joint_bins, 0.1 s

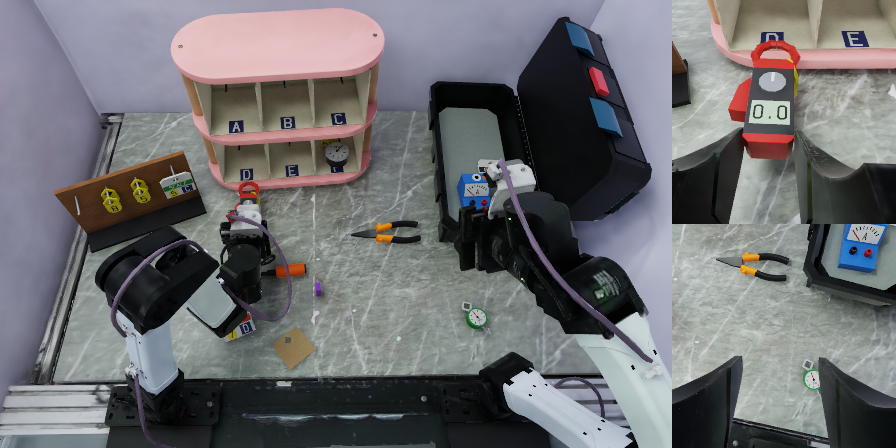R joints 28 44 65 -59 13 10, 202 -231 283, 80 16 -58, 20 -98 0, 54. L joints -39 106 19 76 -43 -4, 356 171 75, 99 9 -11, 9 -100 -3, 34. Camera -185 13 961, 52 -3 -85, -2 -100 2

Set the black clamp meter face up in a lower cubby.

128 128 128 128 128 128 159 134 133 136 127 136 129 0
